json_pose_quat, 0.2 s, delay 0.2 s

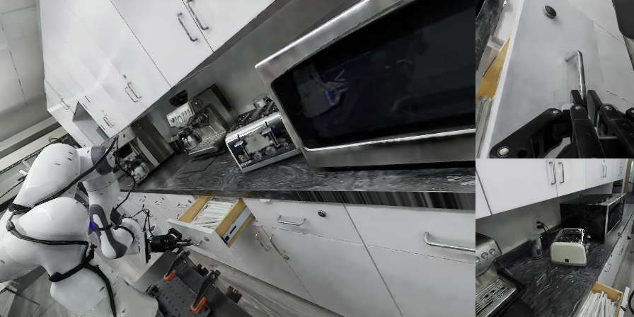R 277 284 -125, 55 -77 -34, -58 -6 -81, 9. Camera 130 -686 371, 50 81 -32, 62 -58 -53
{"arm": {"position": [0.277, 0.284, -0.125], "rotation": [0.024, -0.446, 0.685, -0.576], "gripper": 0.009}}

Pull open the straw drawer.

{"arm": {"position": [0.233, 0.280, -0.124], "rotation": [0.021, -0.442, 0.694, -0.568], "gripper": 0.000}}
